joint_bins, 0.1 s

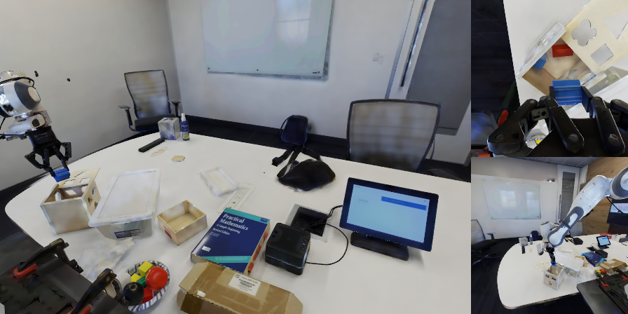R joints 48 30 -1 -115 -9 135 147, 395 398 224, -3 -20 -98, 100 -7 -1, 42. Camera 47 -533 647, 78 42 -46, 47 -88 -3

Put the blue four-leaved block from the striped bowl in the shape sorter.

128 133 128 128 127 133 128 8
